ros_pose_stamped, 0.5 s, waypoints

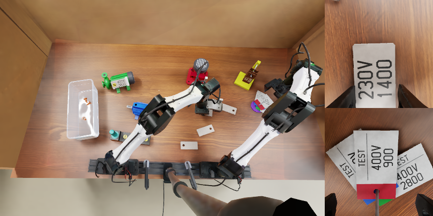R 367 -521 90, 0 2 -100, -85 -53 0, 79. L 306 -183 16, -7 -31 -95, -99 12 3, 39. Camera -37 23 930, 36 2 -93, 4 -100 -1
right_pose: {position: {x: 0.3673, y: -0.5211, z: 0.0897}, orientation: {x: -0.875, y: 0.484, z: 0.006, w: 0.006}}
right_gripper: {position: 0.0793}
left_pose: {position: {x: 0.3058, y: -0.1832, z: 0.0165}, orientation: {x: 0.657, y: -0.737, z: 0.093, w: 0.129}}
left_gripper: {position: 0.0394}

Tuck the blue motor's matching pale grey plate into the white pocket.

right_pose: {position: {x: 0.3676, y: -0.5212, z: 0.0898}, orientation: {x: -0.875, y: 0.484, z: 0.005, w: 0.006}}
right_gripper: {position: 0.0798}
left_pose: {position: {x: 0.3081, y: -0.1108, z: 0.0750}, orientation: {x: 0.645, y: -0.745, z: 0.111, w: 0.128}}
left_gripper: {position: 0.0295}
